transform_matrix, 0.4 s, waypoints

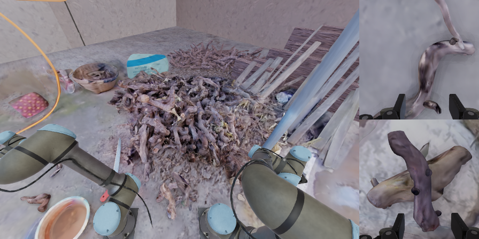R 217 -685 215, -1 -16 -99, -11 98 -16, 60. L 373 871 165, 6 -9 -99, -83 54 -10, 56. Camera -114 -67 1073, 70 0 -71, 0 -100 0
right matrix: -0.994 -0.106 -0.010 0.217 -0.103 0.982 -0.158 -0.685 0.026 -0.156 -0.987 0.215; gripper: 0.060
left matrix: -0.550 -0.833 0.064 0.373 -0.834 0.544 -0.091 0.871 0.041 -0.104 -0.994 0.165; gripper: 0.056

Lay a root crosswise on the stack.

right matrix: -0.992 -0.118 -0.050 0.212 -0.108 0.979 -0.175 -0.702 0.070 -0.168 -0.983 0.143; gripper: 0.061
